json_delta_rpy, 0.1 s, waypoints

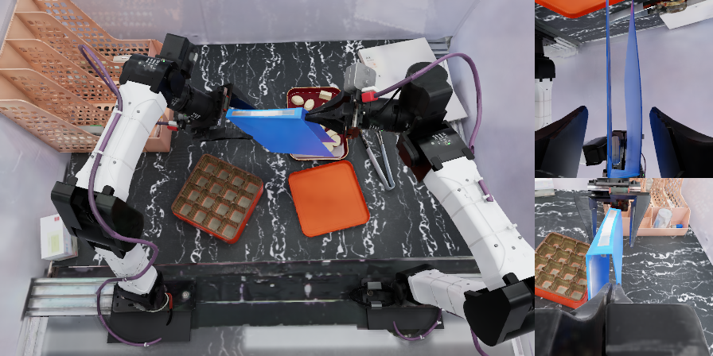R 318 -62 329, 20 97 -12, 97 -18 17, 2. L 345 64 253, -1 -67 -74, 98 -17 14, 61. Camera -10 23 894, 34 0 -94, -1 -100 -1

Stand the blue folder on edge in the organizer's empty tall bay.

{"right": {"position": {"x": -0.6, "y": -0.1, "z": -1.0}, "rotation": {"roll": 0.0, "pitch": 0.2, "yaw": 0.2}, "grip": 0.00}, "left": {"position": {"x": 2.5, "y": -5.4, "z": 5.7}, "rotation": {"roll": -0.7, "pitch": -1.7, "yaw": 0.0}}}
